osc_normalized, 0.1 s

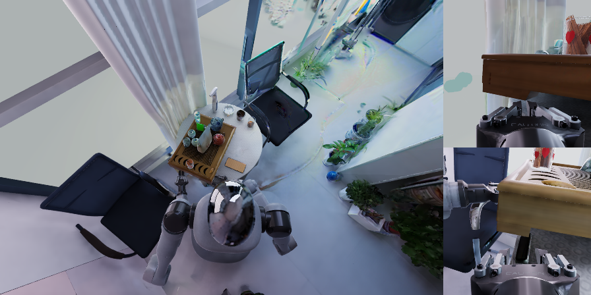R 233 106 10, 18 89 -41, 98 -20 0, 44. L 297 325 45, 98 18 -7, 18 -98 0, 11. Camera 20 33 1278, 35 1 -94, 5 -100 1

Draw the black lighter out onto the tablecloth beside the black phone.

[0.002, 0.012, -0.004, 0.000, 0.000, 0.000, 0.15, 0.000, 0.000, 0.000, 0.000, 0.000, 0.000, 0.78]
